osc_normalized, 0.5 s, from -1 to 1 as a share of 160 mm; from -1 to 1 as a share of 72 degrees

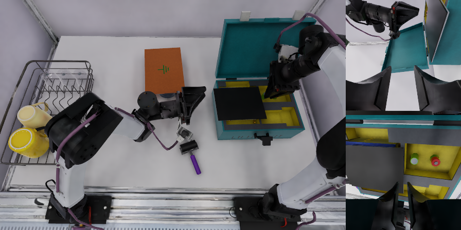R 358 -328 140, 24 20 -95, 5 -98 -19, 16. L 341 -95 165, 12 -99 10, 12 -8 -99, 43. Camera -1 0 728, 43 0 -90, 1 -100 0

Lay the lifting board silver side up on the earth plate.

[0.000, 0.000, 0.000, 0.000, 0.000, 0.000, 0.63, 0.049, 0.067, -0.253, 0.043, 0.055, 0.002, -0.01]
